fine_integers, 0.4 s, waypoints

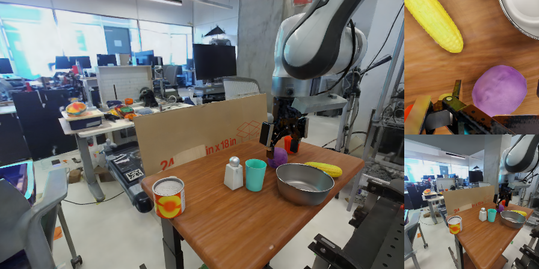R 552 -48 42, -2 1 -100, 17 99 0, 87. Camera 266 426 293, 77 -54 -34, -57 -82 -1
55244,-4848,4183,-2644,-31051,-50,8743

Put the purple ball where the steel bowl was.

56360,-4898,3173,-2729,-31352,-28,8738
